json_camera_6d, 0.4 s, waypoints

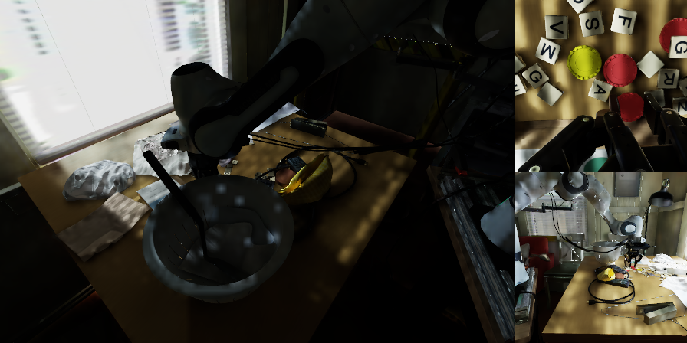R -131 61 712, -1 75 66, 70 47 -53, 29. Camera 530, 1 -76 -65
{"arm": {"position": [-0.131, 0.061, 0.712], "rotation": [0.712, -0.457, 0.533, 0.702, 0.473, -0.533], "gripper": 0.029}}

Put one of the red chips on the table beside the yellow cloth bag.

{"arm": {"position": [-0.067, 0.000, 0.672], "rotation": [0.737, -0.437, 0.516, 0.676, 0.488, -0.553], "gripper": 0.000}}
